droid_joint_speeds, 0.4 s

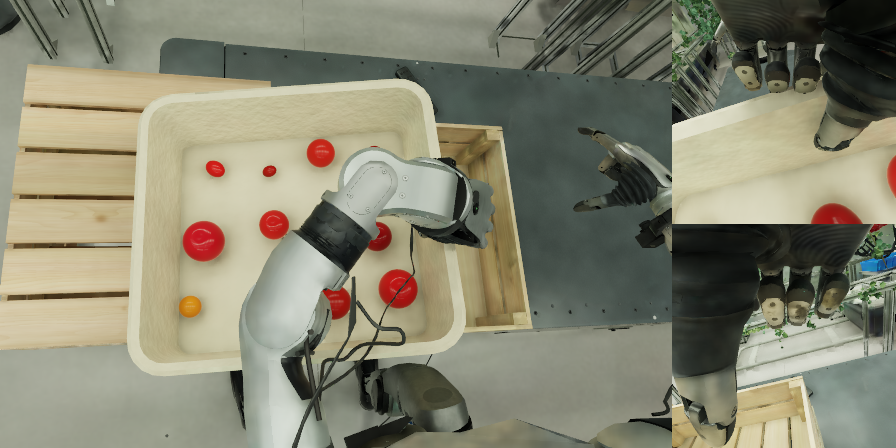R joints -12 -84 28 20 20 -18 1, 318 -347 472, 19 32 -93, -97 19 -13, 93, tips -19 -53 135, -20 -170 126, 3 -89 86, 15 -87 85, 32 -94 83. L joints -92 16 -54 39 23 -63 -50, 265 -84 493, 5 17 -98, -20 -96 -17, 16, tips 0 84 132, 0 114 133, 9 87 86, 22 90 85, 37 96 78. Camera 176 181 1019, 21 -26 -94, -20 -96 22

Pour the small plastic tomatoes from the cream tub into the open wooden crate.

[0.00, 0.00, 0.00, 0.00, 0.00, 0.00, 0.00, 0.00, 0.000, 0.000, 0.000, 0.000, 0.000, 0.000, 0.000, 0.000, 0.000, 0.000, 0.000, 0.000, 0.000, 0.000, 0.000, -0.31, -0.36, 0.24, 0.32, -0.16, 0.43, 0.18, 1.00, 0.000, 0.000, 0.000, 0.000, 0.000, 0.000, 0.000, 0.000, 0.000, 0.000, 0.000, 0.000, 0.000, 0.000, 0.000]
